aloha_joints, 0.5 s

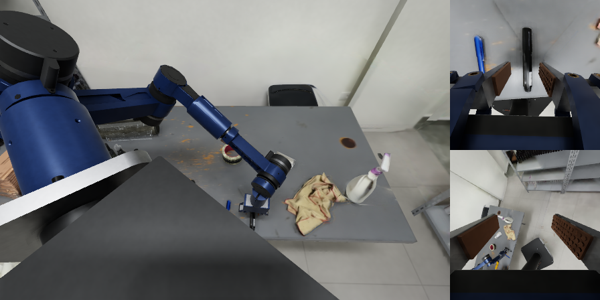R joints 98 -11 -121 -54 -139 -78, 254 -503 769, 59 2 -81, -51 -76 -39, 75. L joints 31 80 -77 128 -66 59, 323 178 57, 16 11 -98, 54 -84 -1, 45. Torso joints 281. Base. Head 40 51. Camera 6 39 871, 47 41 -78, 65 -76 -1
[0.539, 1.389, -1.336, 2.227, -1.160, 1.035, 0.59, 1.703, -0.195, -2.112, -0.944, -2.431, -1.359, 1.00, 0.281, 0.000, 0.000, 0.000, 0.699, 0.899]

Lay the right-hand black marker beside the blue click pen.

[0.579, 1.433, -1.234, 2.239, -1.106, 1.064, 0.52, 1.703, -0.195, -2.112, -0.944, -2.431, -1.359, 1.00, 0.281, 0.000, 0.000, 0.000, 0.697, 0.900]
